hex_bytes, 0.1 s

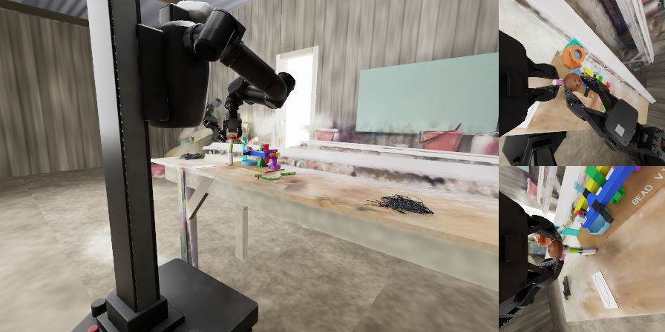R -98 96 1421, -8 70 71, -100 -2 -9, 54. L -139 115 1442, 62 73 -30, -43 -1 -90, 13. Camera 258, 0 18 98, 100 0 0

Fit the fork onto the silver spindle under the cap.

8008008008008008009488097FD80A800800800FFF
